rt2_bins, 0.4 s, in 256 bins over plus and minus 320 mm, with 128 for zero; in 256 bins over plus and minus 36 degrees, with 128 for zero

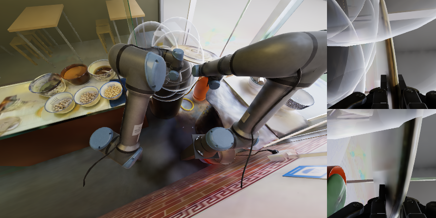R 676 -449 170, 97 -23 -13, 11 -11 99, 15. L 727 -178 194, 94 -31 -15, 12 -12 99, 13. Camera -134 -2 747, 50 -2 -86, 0 -100 2

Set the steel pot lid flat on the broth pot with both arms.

0 129 142 145 125 123 160 254 111 143 143 121 124 145 255
